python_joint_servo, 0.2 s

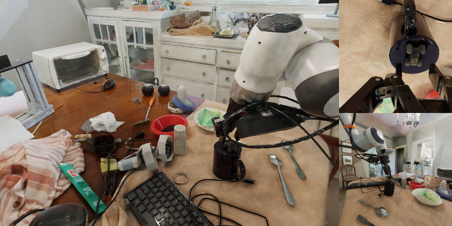R joints 75 3 -69 -146 -31 154 78, 494 27 138, 20 -22 -95, 71 70 -2, 44. Camera 378 533 518, 46 -72 -51, -85 -53 -2
arm.servo_j([1.302, 0.044, -1.200, -2.543, -0.536, 2.688, 1.355])
arm.gripper.move(0.044)

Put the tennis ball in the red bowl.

arm.servo_j([1.311, -0.008, -1.268, -2.475, -0.376, 2.573, 1.198])
